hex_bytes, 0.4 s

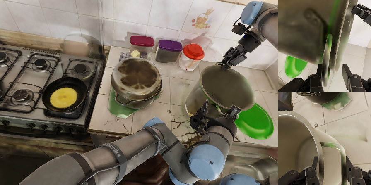R 469 512 547, -49 82 -29, 19 42 88, 42. L 418 499 288, 66 32 68, 8 -93 36, 34. Camera 751, 11 81 57, 99 -13 0

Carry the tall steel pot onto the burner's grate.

8B17A87217E581B83CF9D84F91C7768037DC8089B4
